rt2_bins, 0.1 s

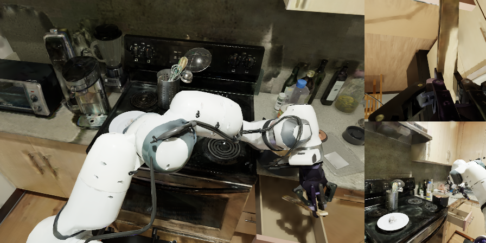R 250 -646 164, -65 -26 -72, 25 -96 13, 17. Camera -139 -258 877, 72 9 -69, 13 -99 1

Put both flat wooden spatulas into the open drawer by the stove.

0 133 125 107 132 110 121 254
